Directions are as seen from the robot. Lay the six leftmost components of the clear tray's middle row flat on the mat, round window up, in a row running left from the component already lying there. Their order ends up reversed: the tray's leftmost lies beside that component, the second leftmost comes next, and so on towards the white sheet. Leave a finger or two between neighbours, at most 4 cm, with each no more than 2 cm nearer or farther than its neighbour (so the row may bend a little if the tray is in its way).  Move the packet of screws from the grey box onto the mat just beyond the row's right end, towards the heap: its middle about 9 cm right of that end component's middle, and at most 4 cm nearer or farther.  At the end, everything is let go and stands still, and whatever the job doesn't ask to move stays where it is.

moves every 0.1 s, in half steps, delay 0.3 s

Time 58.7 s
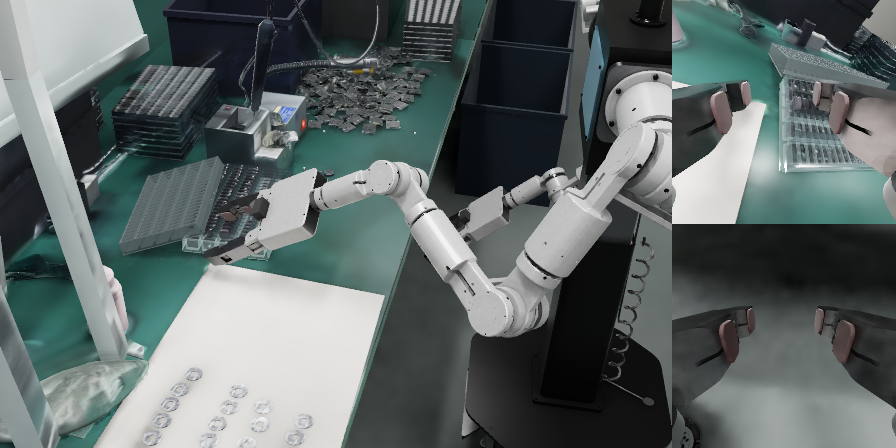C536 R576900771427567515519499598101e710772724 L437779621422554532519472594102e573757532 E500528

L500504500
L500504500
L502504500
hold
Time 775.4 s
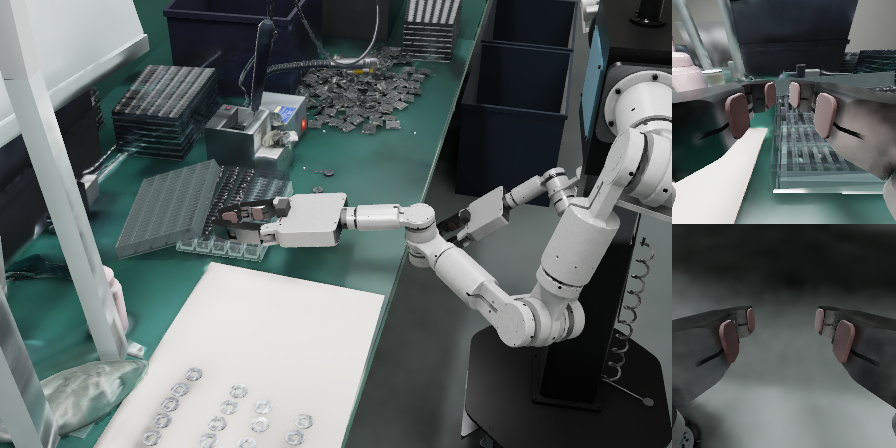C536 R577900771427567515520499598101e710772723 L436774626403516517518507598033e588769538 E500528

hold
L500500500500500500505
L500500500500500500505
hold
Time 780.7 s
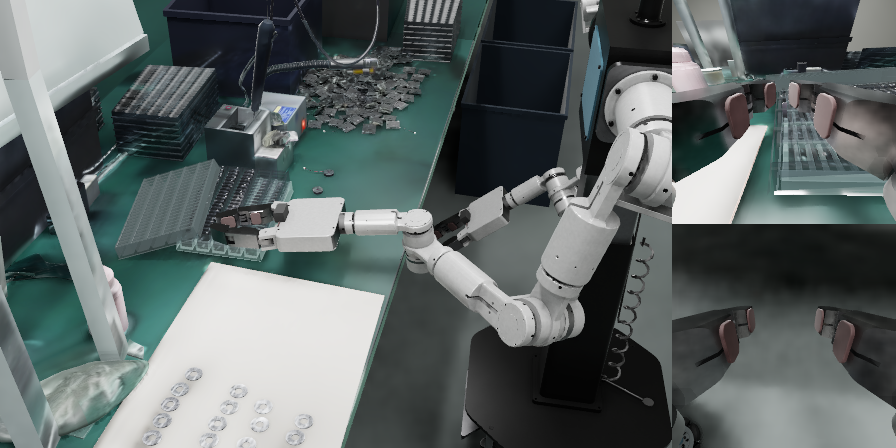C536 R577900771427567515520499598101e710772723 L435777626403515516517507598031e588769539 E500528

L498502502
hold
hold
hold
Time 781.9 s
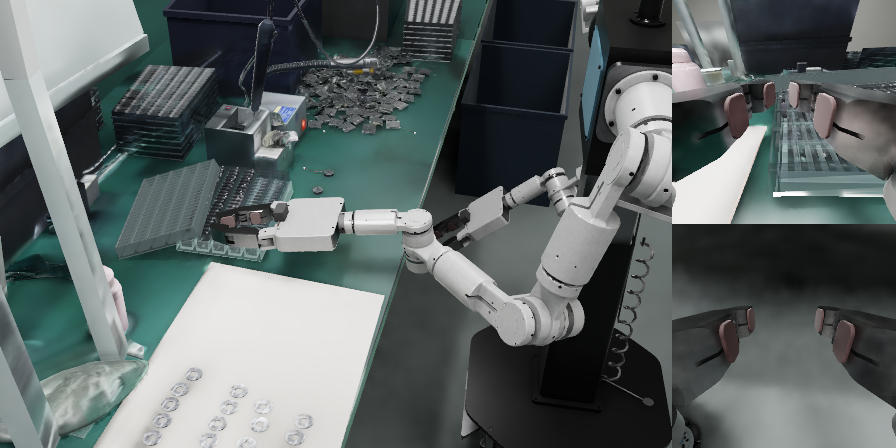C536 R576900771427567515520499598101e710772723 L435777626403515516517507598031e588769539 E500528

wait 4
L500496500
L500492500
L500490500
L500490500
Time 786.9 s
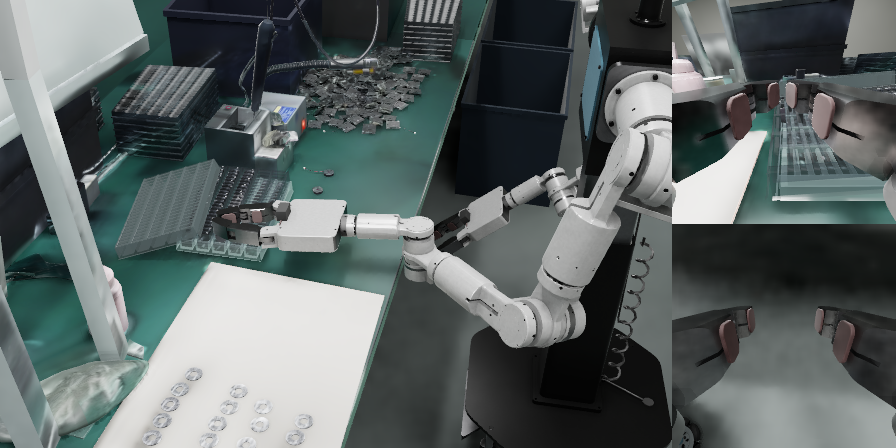C536 R576900771427567515520499598101e710772723 L436774626402509517518509598023e588769538 E500528

hold
hold
L500502498
L498504498
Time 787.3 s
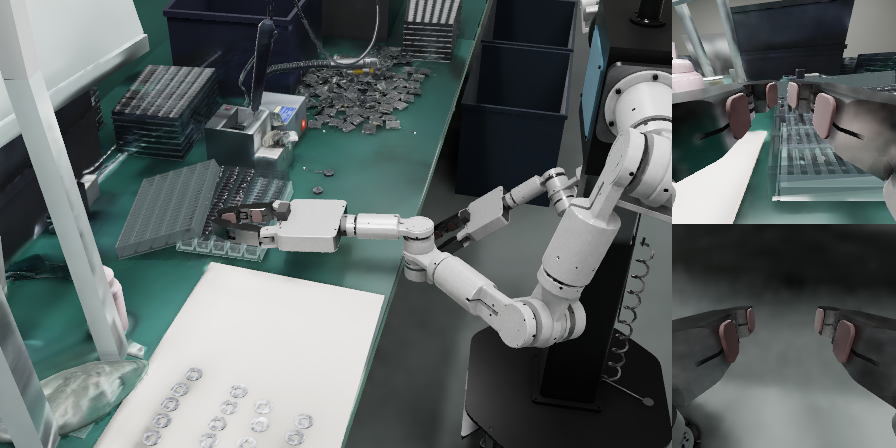C536 R576900771427567515520499598101e710772723 L436774626402509517518509598025e588769538 E500528

L498504498
L498504498
L498504500
L500504500
L500502500
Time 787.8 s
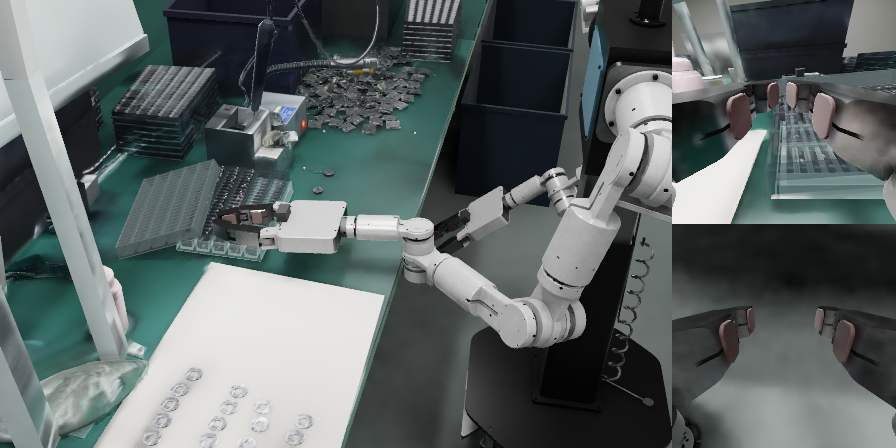C536 R576900771427567515520499598101e710772723 L436776627402509517518509598023e588769538 E500528

hold
hold
hold
hold
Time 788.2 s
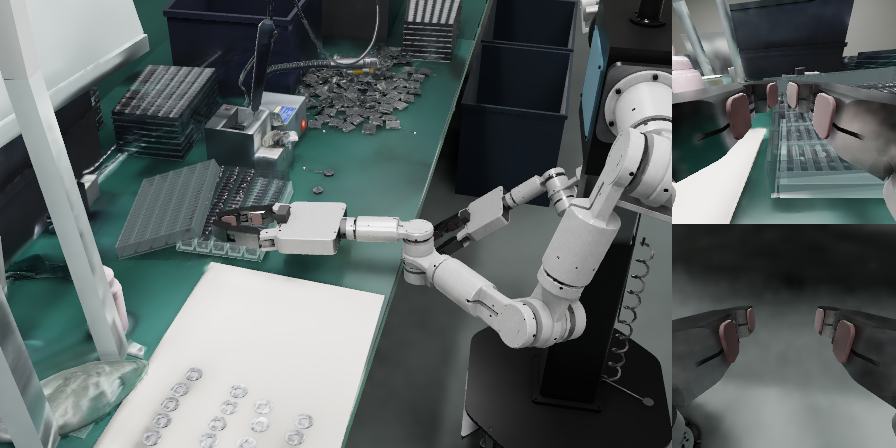C536 R576900771427567515520499598101e710772723 L436776627402509517518509598025e588769538 E500528

L498500502
L496502503
hold
L498502500
L498504500
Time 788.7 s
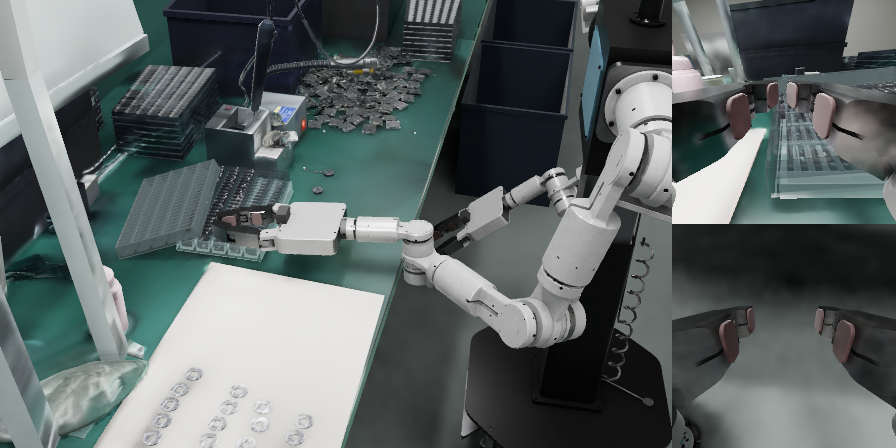C536 R576900771427567515520499598101e710772723 L435776627402509517518509598024e588769538 E500528

L498504500
L498504500
L498504500
hold
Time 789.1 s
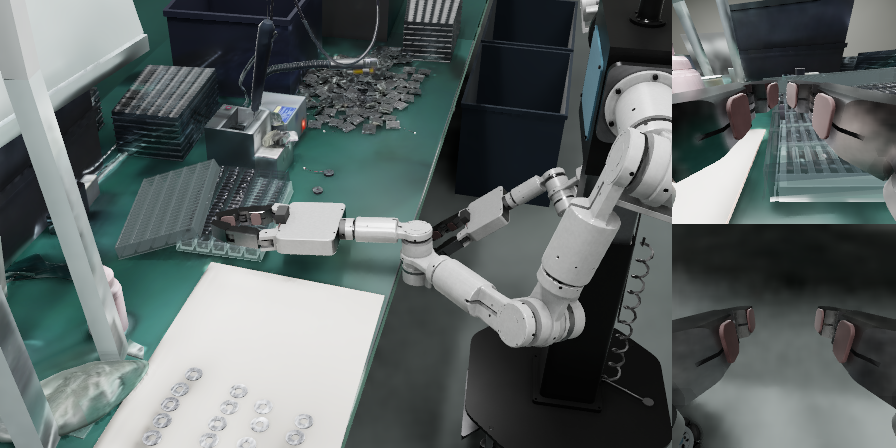C536 R576900771427567515520499598101e710772723 L435776627402509517518509598024e588769538 E500528

hold
hold
hold
L500504500502500500500
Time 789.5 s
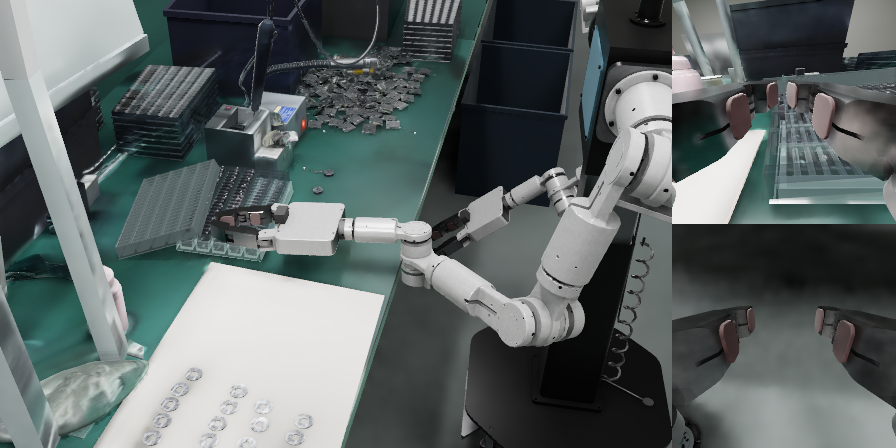C536 R576900771427567515520499598101e710772723 L435776627402509517518509598024e588769538 E500528

L502504500504500499500
L502502498506500497500
L500504498505498497500
L500502500504498499500
L500502502504500499500
hold
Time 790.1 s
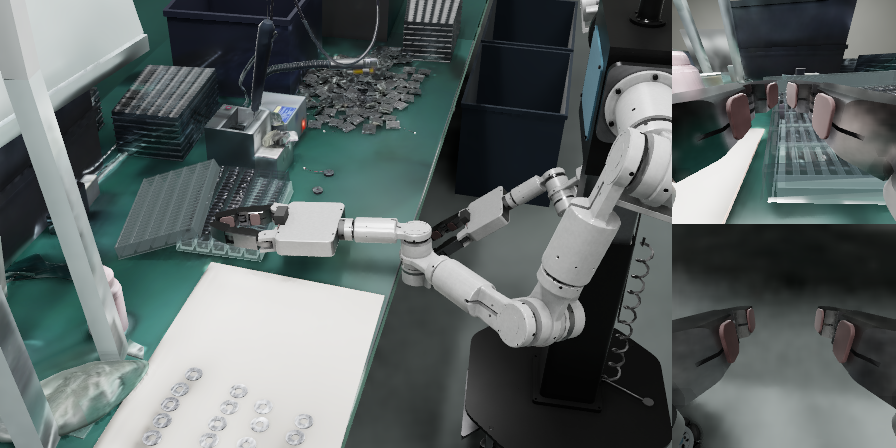C536 R576900771427567515520499598101e710772723 L435777627402509517518505598024e588769538 E500528

hold
hold
hold
L502498500
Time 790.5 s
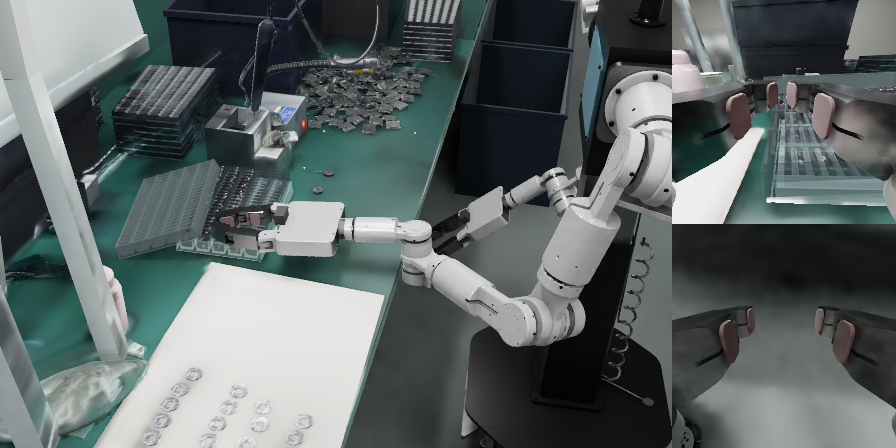C536 R576900771427567515519499598101e710772723 L435776627402509517517504598024e588769539 E500528

L502496500499500496500
L502498500
L504498499
L504500499
L504502499
hold
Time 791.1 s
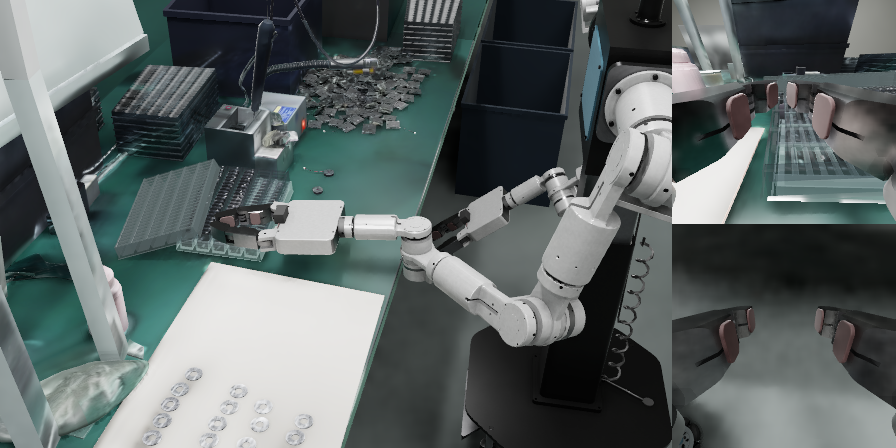C536 R576900771427567515520499598101e710772723 L435776626402511517518504598024e588769539 E500528

hold
hold
hold
hold
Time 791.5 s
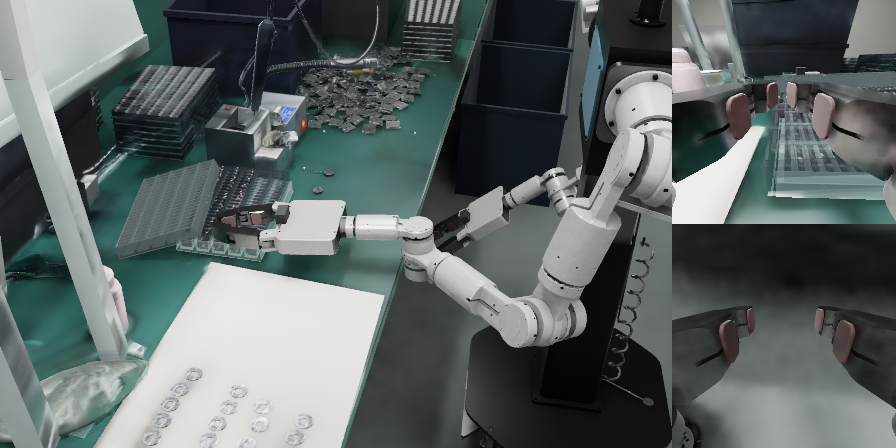C536 R576900771427567515520499598101e710772723 L435776626402511517518504598024e589770539 E500528

hold
L500502502
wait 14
L500502498
hold
hold
hold
hold
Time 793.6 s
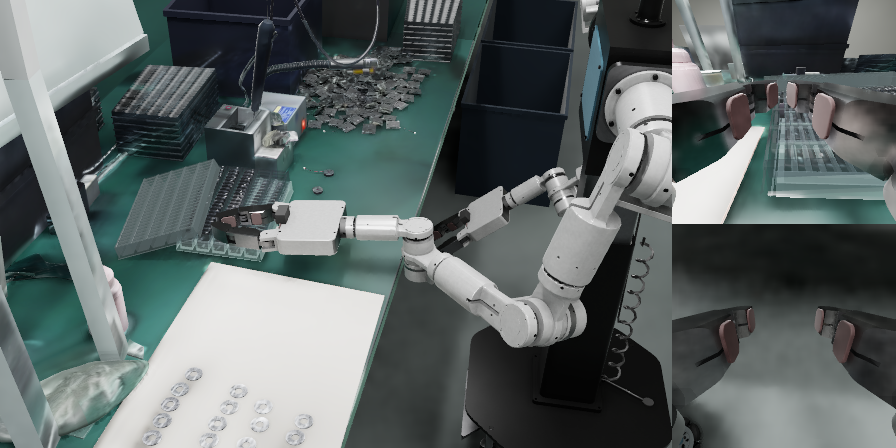C536 R576900771427567515520499598101e710772723 L435776626402511517517504598024e589770539 E500528

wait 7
L502498500
L504496499
L502498500500500500496
L500500500
hold
L500502500
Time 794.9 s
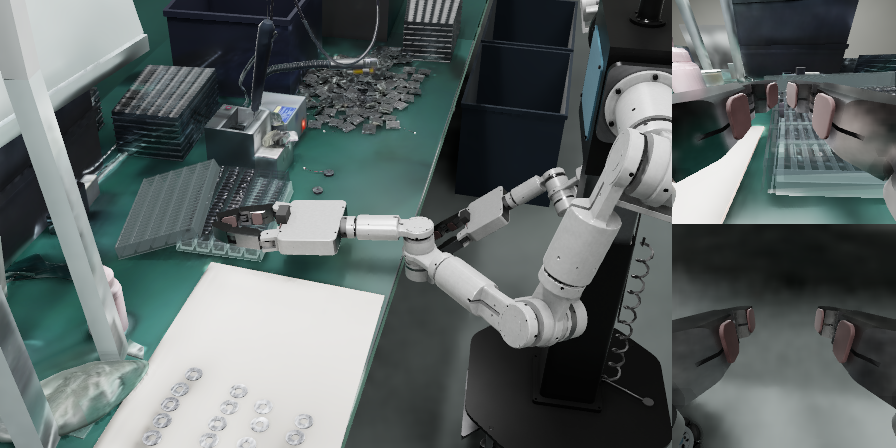C536 R576900771427567515520499598101e710772723 L436776626402511517517504598021e589770539 E500528

hold
hold
hold
hold
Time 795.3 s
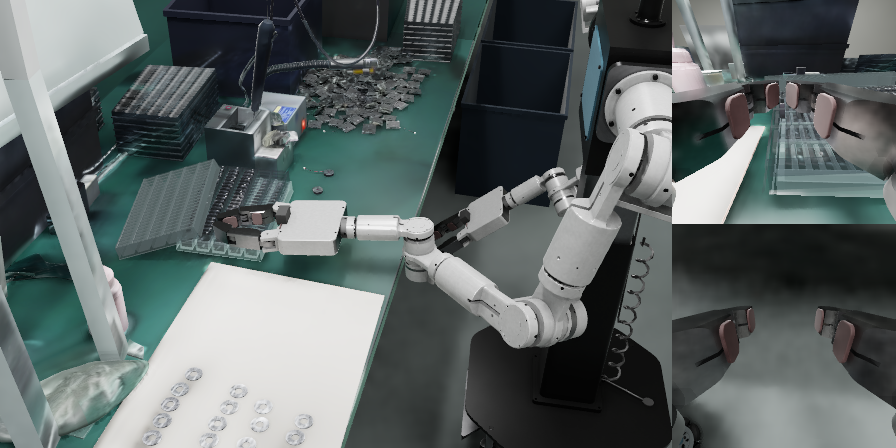C536 R576900771427567515520499598101e710772723 L436776626402511517517504598020e589770538 E500528

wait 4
L500498502
hold
L500496500
L500496500
L500496500
L500494500
L500494500
L500496502
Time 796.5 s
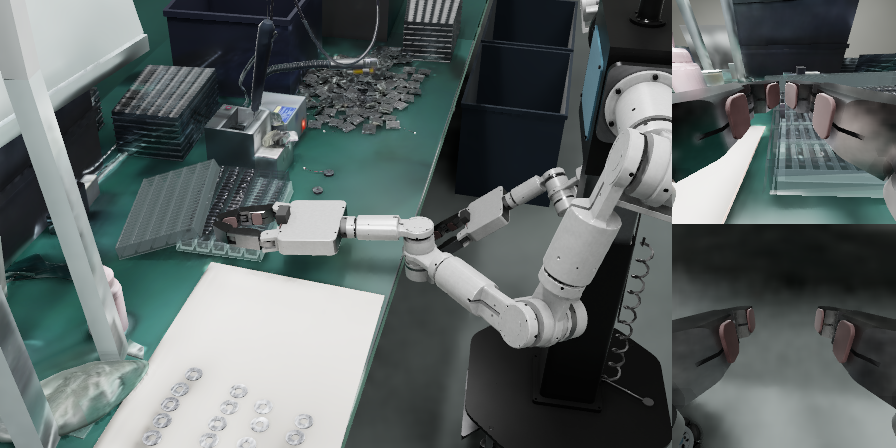C536 R576900771427567515520499598101e710772723 L436776626402511517517504598019e589770538 E500528

L500496502
L500494500
L500492500
L500492500
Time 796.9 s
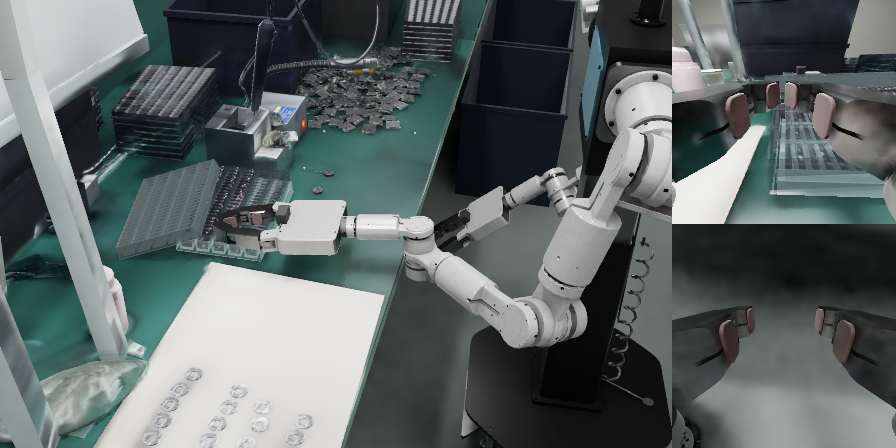C536 R576900771427567515520499598101e710772723 L436776626402512517517504598019e589770539 E500528

L500492500
L500492500
L500492500
L500494500
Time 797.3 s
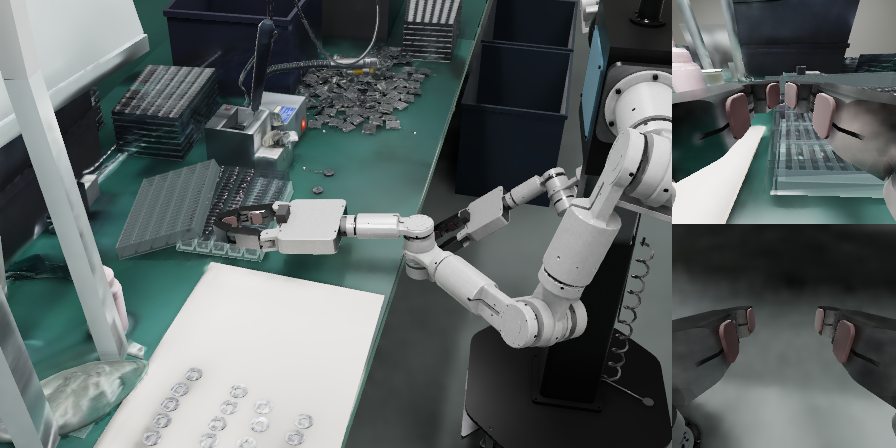C536 R576900771427567515520499598101e710772723 L436776626402512517517504598019e589770539 E500528

hold
hold
hold
hold
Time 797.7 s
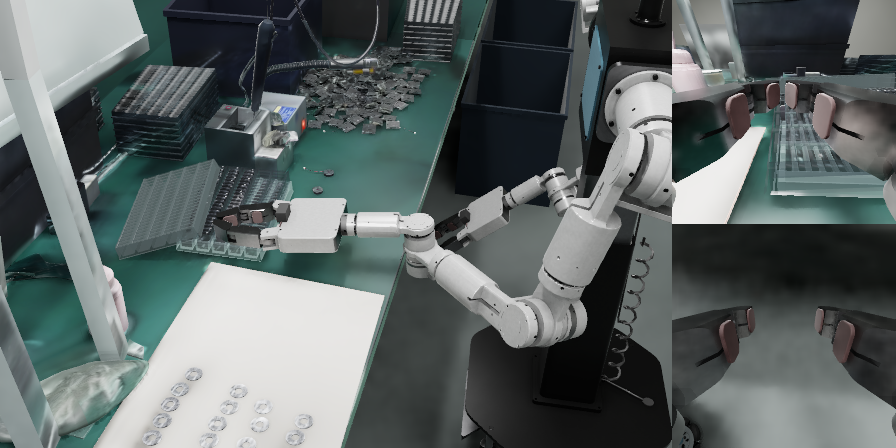C536 R576900771427567515520499598101e710772723 L436775626402512517517504598019e589770538 E500528

L500492500
L500488500
L500484502
L502480500
L501488504500500488532
L502496508499500476532
L502492522501500473528
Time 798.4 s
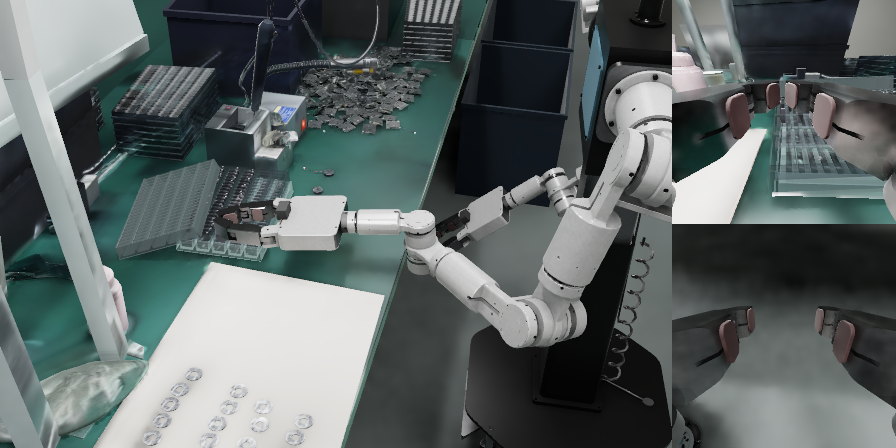C536 R576900771427567515520499598101e710772723 L436773626402512517517504598019e588769539 E500528

L499490529502500477519
L500492522501498485505
L500492518502498487518
L500494520502500487519
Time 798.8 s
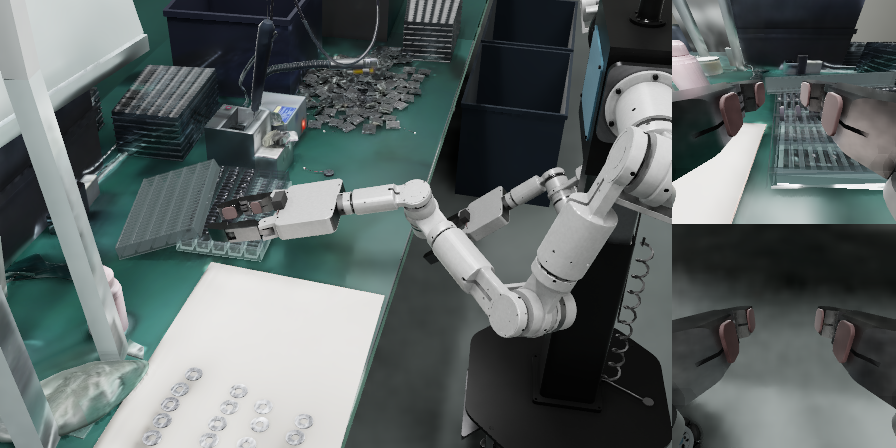C536 R576900771427567515519499598101e710772723 L437773628406531516517502599072e583766544 E500528

L498492521502500489505
L500494518500500490500
L499494516500498492500
L501494514500498492515
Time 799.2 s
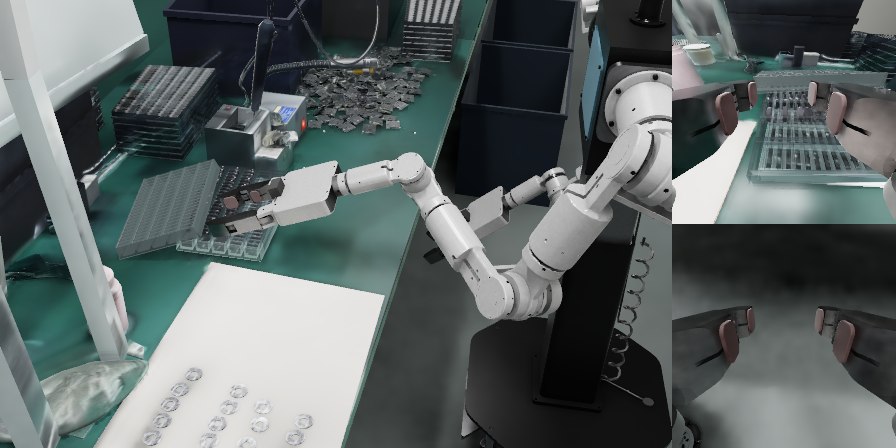C536 R576900771427567515519499598101e710772723 L437772633409539516517500599088e578762551 E500528

L503498514500500492516
L502496512500500492500
L502500510500500492500
L500498510501500494500
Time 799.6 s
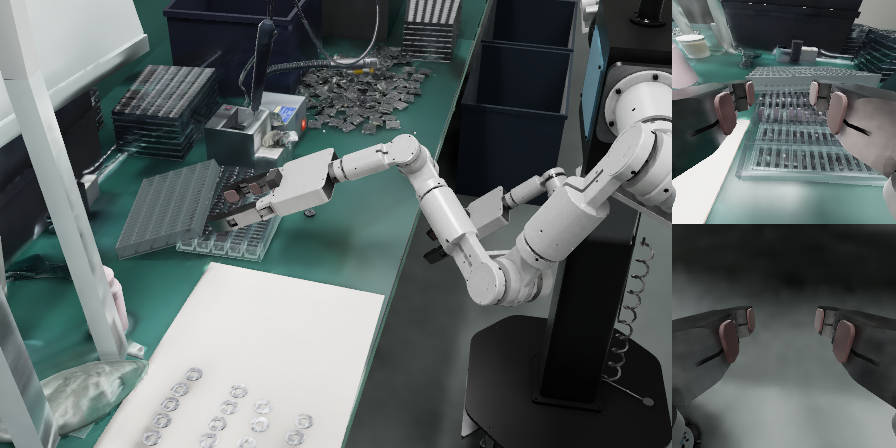C536 R576900771427567515519499598101e710772723 L437771636412545515516498599102e575758557 E500528

L502498508501498496500e480480502
L502498508501498496500e479480498
L500496508499500496500
L501498506
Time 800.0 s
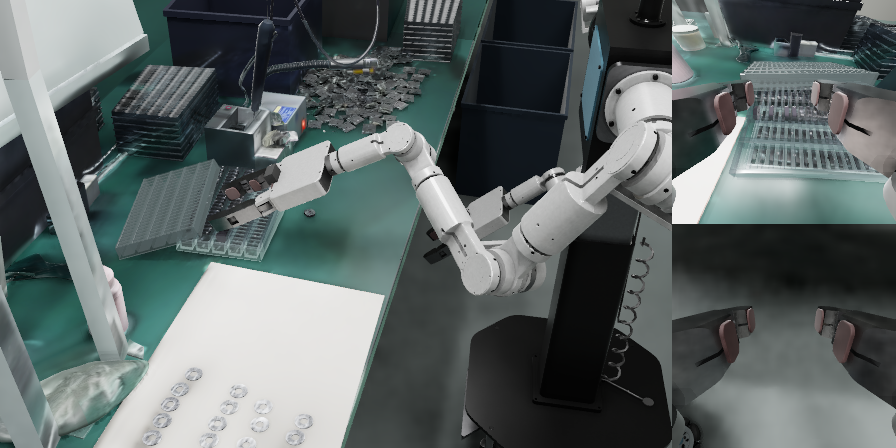C536 R576900771427567515519499598101e710772723 L438772638414550515515496599101e572755560 E500528

L501498504500500498500
L503502504499500496500e487488498
L503500506e487488496
L503498504500500498500
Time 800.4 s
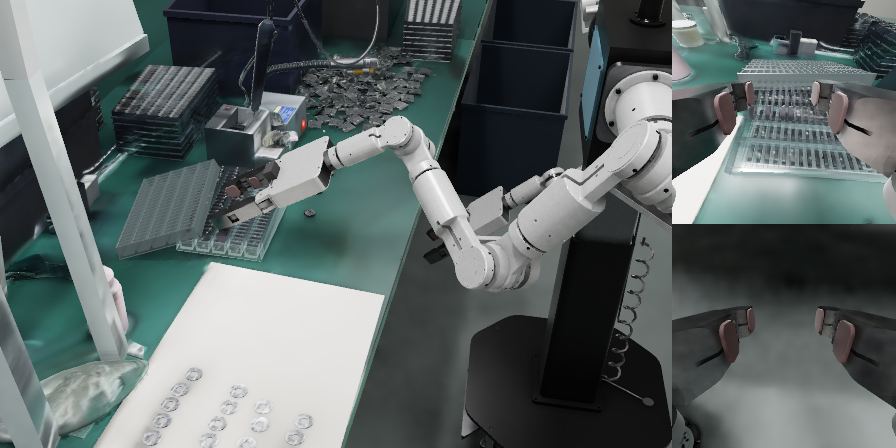C536 R576900771427567515519499598101e710772723 L438772639416552514515497599102e569752560 E500528

L503502504
L503500506502500498500
L503502504
L503502504499500496500
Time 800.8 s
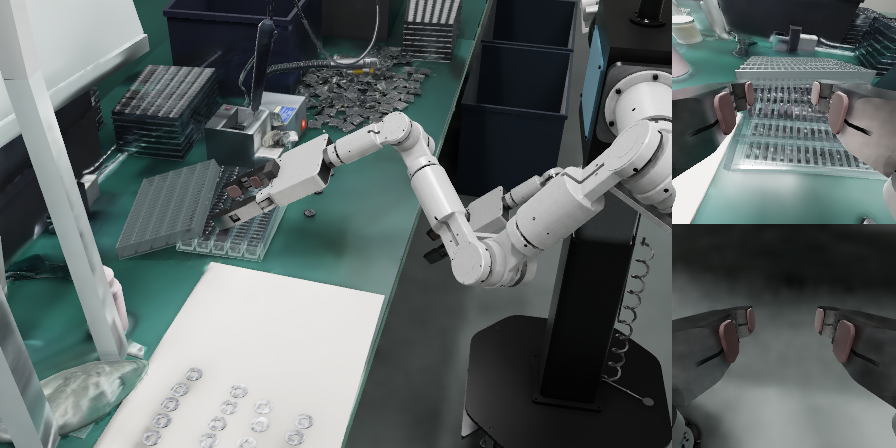C536 R576900771427567515519499598101e710772723 L439772639417553514514497599101e568751560 E500528

Le490488500
L499496504
L496496503
hold
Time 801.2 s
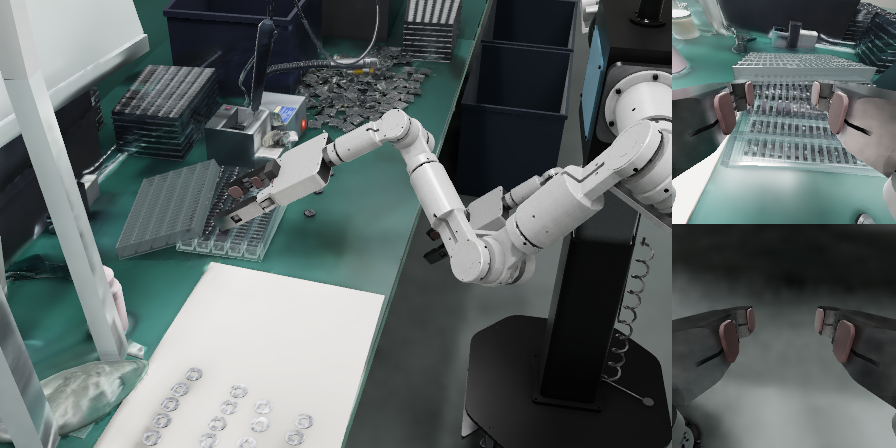C536 R576900771427567515519499598101e710772723 L440773641418555514515496599101e567750561 E500528

hold
hold
hold
L500502500
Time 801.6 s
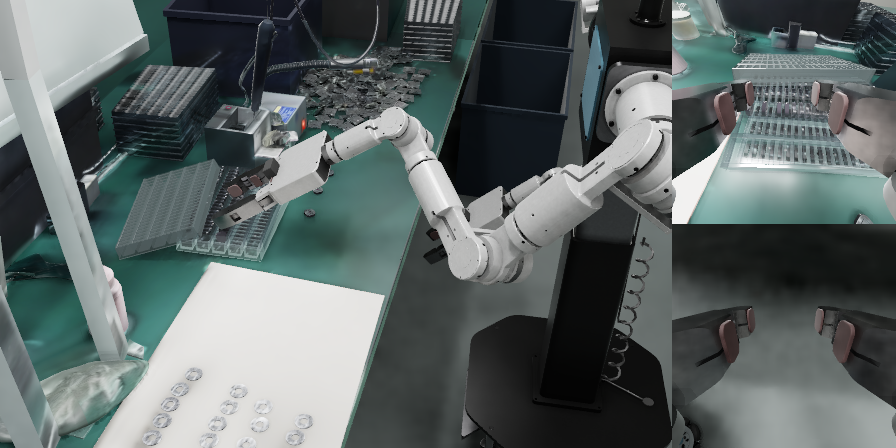C536 R576900771427567515519499598101e710772723 L439773640418555514514496599101e566749561 E500528

L498506498
L498506498
L500506498
hold
L500504500
L500504500
L500506500
